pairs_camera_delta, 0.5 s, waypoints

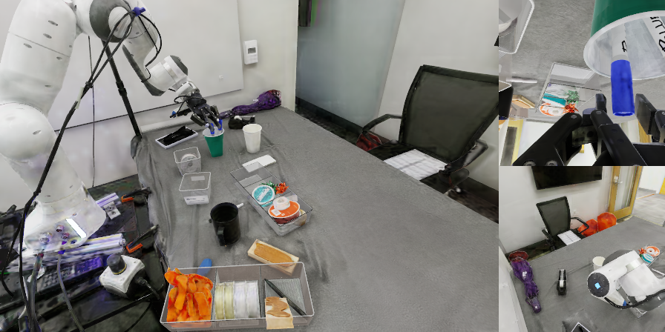R -147 -169 1083, 61 79 -6, 65 -46 60, 32. Camera 621, -7 -82 -57

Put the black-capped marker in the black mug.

position x=-13 y=-10 z=-55 rotation rx=-0.1 ry=-17.4 rz=+5.2 grip=-1
